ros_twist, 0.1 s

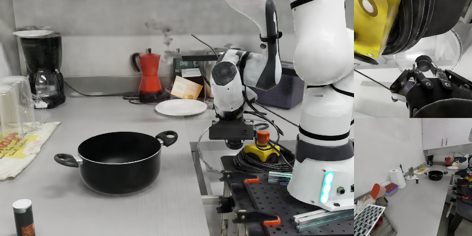R 124 -400 60, -22 -55 -80, 96 -28 -7, 45. Camera 392 891 577, -5 -95 -32, -100 6 0

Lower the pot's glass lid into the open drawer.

twist: {linear: {x: -0.016, y: 0.013, z: -0.064}, angular: {x: 0.68, y: -0.04, z: -0.16}}
gripper: {position: 0.005}
